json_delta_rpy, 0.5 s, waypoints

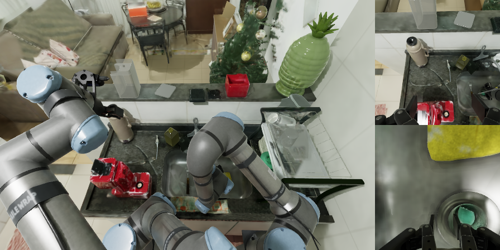R 437 -51 -134, 25 0 -97, -97 0 -25, 34. L 372 340 548, 47 3 -88, 2 -100 -2, 87. Camera -51 22 1042, 62 4 -79, 3 -100 -3

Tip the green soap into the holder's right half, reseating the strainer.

{"right": {"position": {"x": -0.2, "y": 0.0, "z": -7.7}}, "left": {"position": {"x": 0.0, "y": 0.0, "z": 0.1}}}
